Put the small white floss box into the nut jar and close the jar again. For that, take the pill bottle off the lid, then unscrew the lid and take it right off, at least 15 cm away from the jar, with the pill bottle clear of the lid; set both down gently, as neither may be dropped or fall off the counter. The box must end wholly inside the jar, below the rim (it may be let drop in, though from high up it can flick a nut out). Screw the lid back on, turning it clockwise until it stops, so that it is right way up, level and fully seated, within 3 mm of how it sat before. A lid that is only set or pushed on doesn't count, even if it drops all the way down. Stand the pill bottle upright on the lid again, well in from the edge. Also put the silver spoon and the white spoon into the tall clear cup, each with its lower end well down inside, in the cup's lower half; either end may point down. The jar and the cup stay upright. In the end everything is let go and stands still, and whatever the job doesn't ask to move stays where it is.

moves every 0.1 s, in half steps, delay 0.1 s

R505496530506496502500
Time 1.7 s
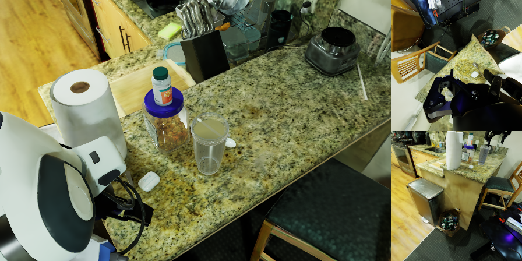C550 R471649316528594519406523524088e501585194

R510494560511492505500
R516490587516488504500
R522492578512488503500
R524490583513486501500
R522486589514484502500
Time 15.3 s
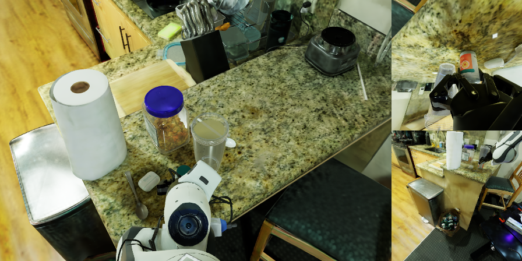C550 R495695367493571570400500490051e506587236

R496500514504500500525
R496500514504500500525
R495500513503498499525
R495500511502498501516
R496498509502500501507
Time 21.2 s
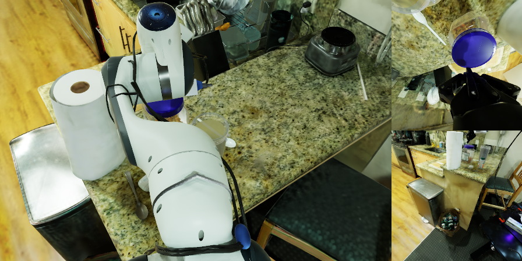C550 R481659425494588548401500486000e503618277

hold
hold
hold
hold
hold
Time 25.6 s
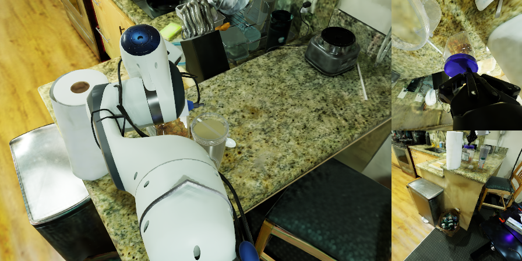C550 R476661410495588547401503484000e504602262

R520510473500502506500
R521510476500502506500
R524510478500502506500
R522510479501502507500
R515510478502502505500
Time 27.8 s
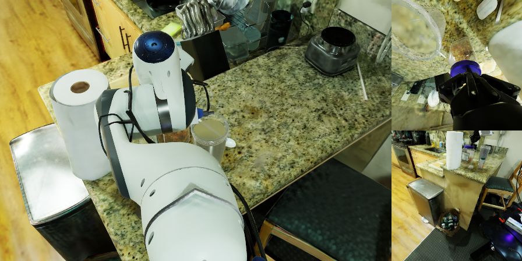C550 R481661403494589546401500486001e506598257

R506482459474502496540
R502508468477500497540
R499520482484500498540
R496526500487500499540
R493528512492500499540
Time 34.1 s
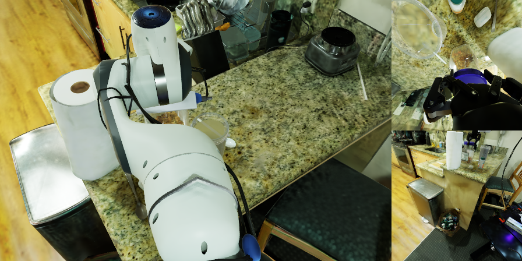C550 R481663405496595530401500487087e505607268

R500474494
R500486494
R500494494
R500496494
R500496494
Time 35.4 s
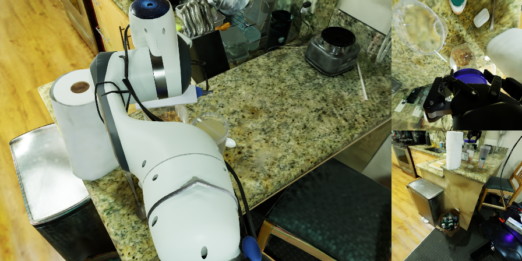C550 R481658405496595530401501486087e504607268

R500502496
R502504496
hold
hold
hold
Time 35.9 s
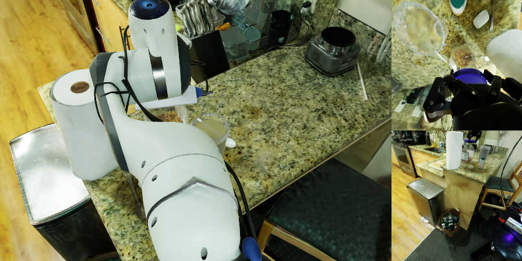C550 R481659404497595530401501486087e504607267

hold
hold
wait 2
R497500503
R526502506499506502490
R557504508499510502490
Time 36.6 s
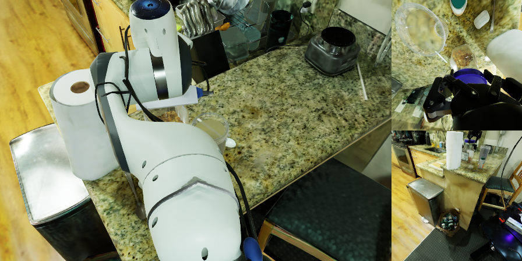C550 R482659404497595530401501486087e505606267

R583508513499516502490
R570508509499514502490
R572510510499516502490
R569510511499516502490
R579510513501518503490
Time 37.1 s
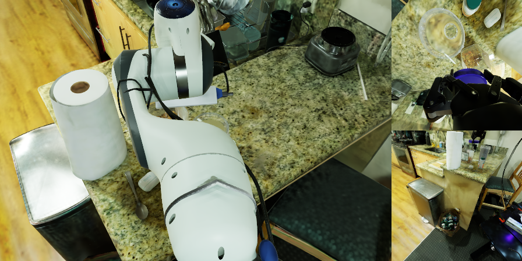C550 R497659405499596529400501494087e509606267

R560510512501516503490
R563510515501516503490
R567512517501518503490
R578512521501520503490
R561512521503518503490
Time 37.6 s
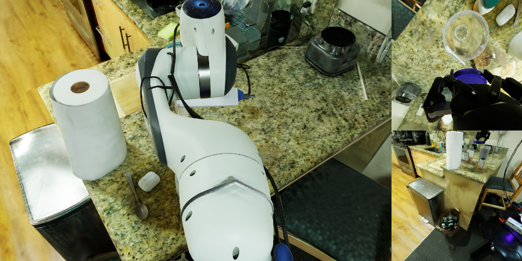C550 R510660406502596529400502501087e512606267

R564516524503518503490
R567520528503520503490
R577522530503522503490
R557518530503518503490
R556526532505516504490
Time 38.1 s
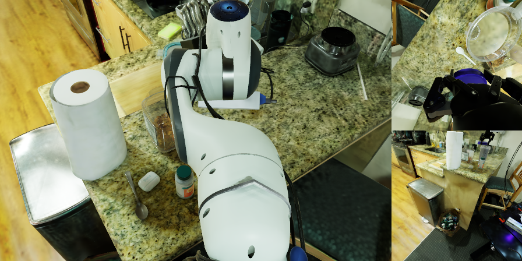C550 R525662405505596528401502510087e515607268

R558536533505516504490
R565544531505516504490
R570558529503516503490
R570568525503514503490
R566574523504512502490
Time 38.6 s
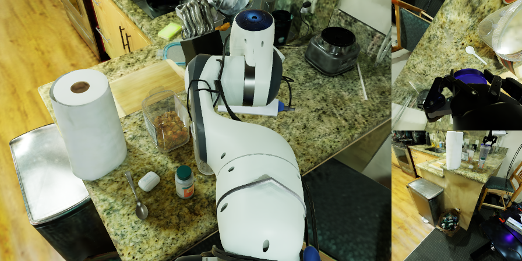C550 R538669407507596528401502517087e519610269

R544558520504510502490
R542558518504508502490
R546558515504508502490
R557566515504508502490
R546554515504508502490
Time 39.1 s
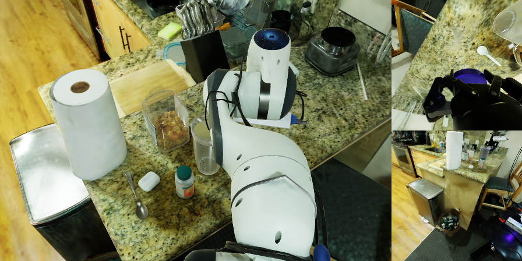C550 R549679407508596528402502522087e523613271

R548558515504506502490
R550562516504506502490
R557568515502506501490
R545556517
R544560518502504501490
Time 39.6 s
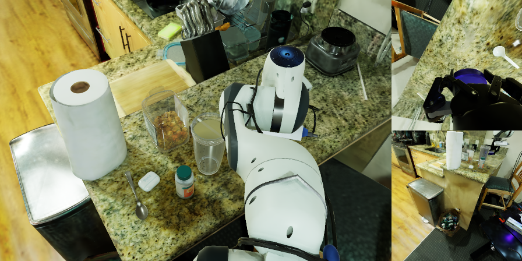C550 R559690407509596527404502527087e527615273

R539560521
R537558522504504502490
R530550521
R521546522
R515540521
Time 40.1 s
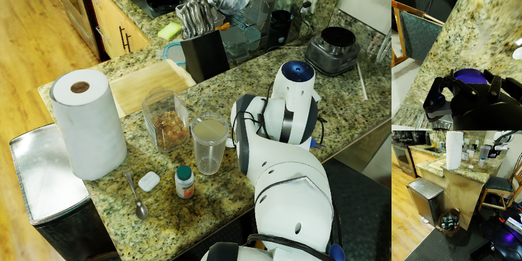C550 R567699406510596527404501529087e530619274

R509536521
R507534520
R505528519
R503528519
R503528519
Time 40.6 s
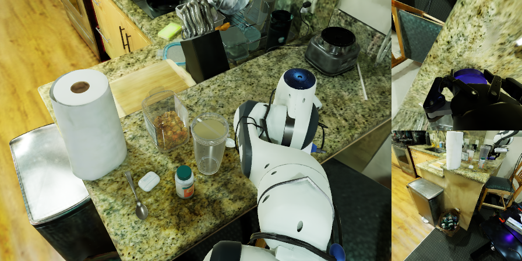C550 R569704406509596527404501530087e531621276

R501528518
R501528518
R499522517
R500518515
R500512515
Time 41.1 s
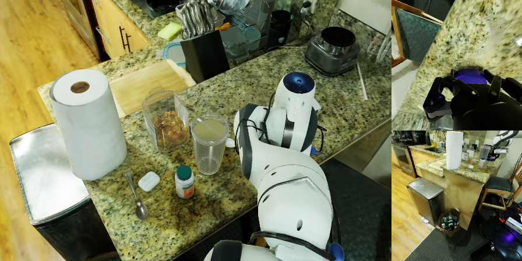C550 R569707407509596527404501529087e531623276

R500510515
R500510515503500499514
R500510515
R499510513
R499508513
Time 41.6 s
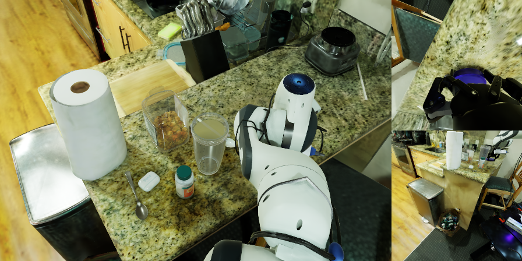C550 R569708407509596528404501530088e531623277

R498504510
R499502508
R500502506
R498502504
hold
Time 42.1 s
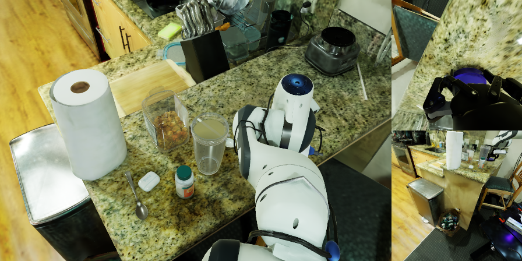C550 R569708409510595528404501529088e531624277

hold
hold
R500502496
R500502496
R500502496
R500502496
R500502496
R500502496
R500502496
R500502496
R500502496
R500502496
R500502496
R500502496
R500502496
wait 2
R496490488
R492480477
R482452471
R471424466499502502500
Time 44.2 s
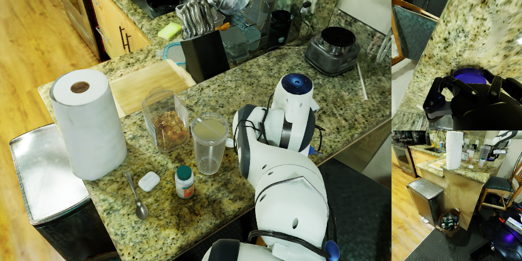C550 R569708409510595528404501529088e530624277

R448388468500506500500
R426362469502510501500
R406350470502514501488
R396350470502516501488
R396354468500516500491
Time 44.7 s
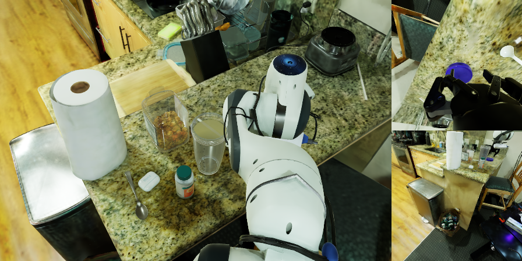C550 R559692406509596527405500532080e526616273

R403358468501518498500
R408360471502518496500
R412358477502518496500
R414360477502518494500
R415364480502520494500
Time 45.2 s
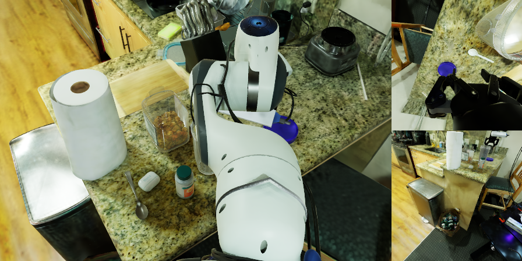C550 R538668402509597524408499539076e518607267

R419390475505518493500
R425416471505518493500
R433438468505516493500
R435458458502516494500
R435470449502514494500
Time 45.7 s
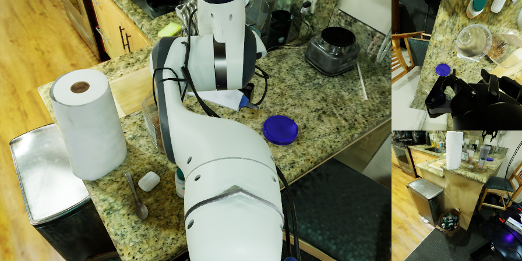C550 R521653397510597523411499546076e512603263

R429478440502514494500
R449482446505512493500
R446482443505512493500
R443482440505512493500
R433482438507512494500
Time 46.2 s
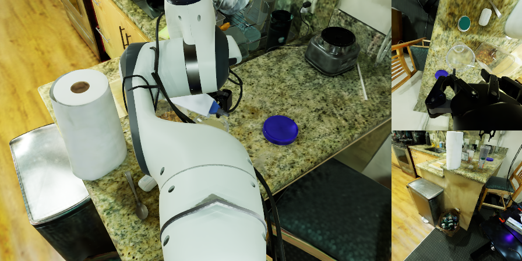C550 R508652390511597520414500550076e508599258

R446482447507510494500
R445492449509510495500
R443500450509512495500
R440508451509512495500
R438524457511512494500
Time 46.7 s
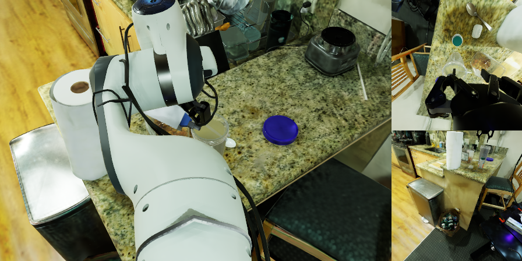C550 R496653381512598517416501555076e505594252

R441538465511512494500
R446550469511512494500
R451558473510512496500
R453562476512510496500
R455564479512510496500
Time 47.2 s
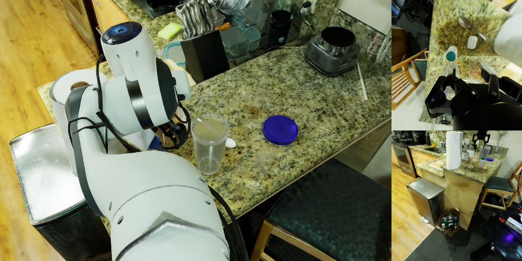C550 R484664375514598515420502559076e502593248

R468542484512508496500
R465542485512508496500
R462544488512510496500
R457550489512510496500
R462542493512508496500
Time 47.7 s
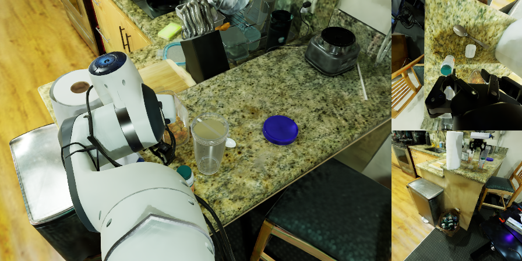C550 R477677371515598514423503563076e501593248

R464540498512506496500
R469532502513506499500
R471528503513506499500
R474522505513504499500
R476516505512504498500
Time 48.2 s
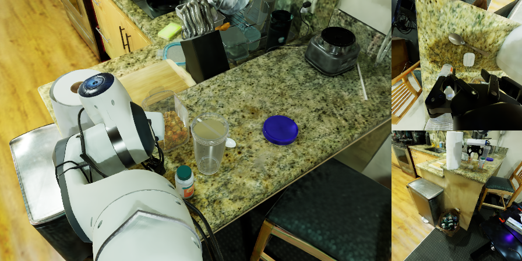C550 R472686368516598513425503566076e499593249

R479510509512502498500
R481508509512502498500
R480506511513502499500
R481506509513502499500
R481506509513502499500
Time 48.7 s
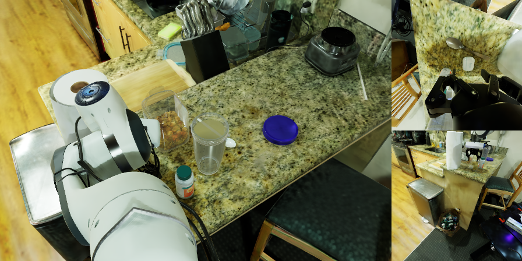C550 R469690367516598513426503567076e498594250

R483500510512502498500
R486496512512502498500
R488492512512502498500
R490490513513502499500
R490488513513500499500
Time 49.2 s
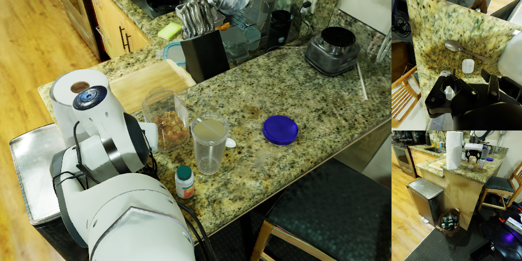C550 R468692366516598513426503568076e498594250

R490488513513500499500
R492490508509500499500
R497492503
R501492498
R503492497
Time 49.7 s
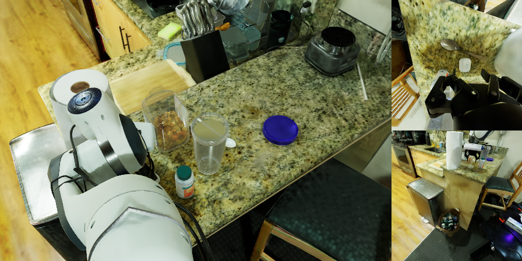C550 R466692368517597518427501568076e498594250

R504494495
R504496495
R503498497
hold
hold
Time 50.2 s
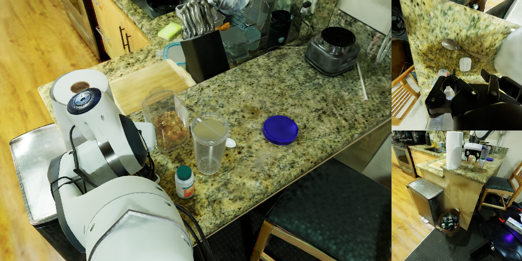C550 R467691368517597518427500568076e498594249

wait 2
R503526508500496500500
R509550515500494500500
R514566519500492500500
R515576521498492499500
R512572522498492499500
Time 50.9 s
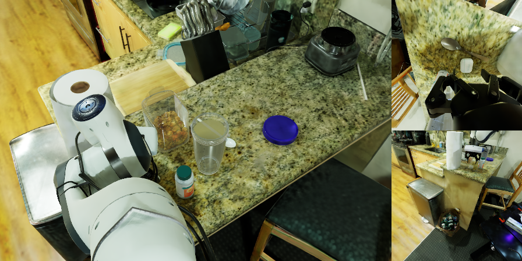C550 R468696368517597519426500567076e499594250

R508564523498492499500
R505542519498494499500
R502524516
R503512514
R503506514
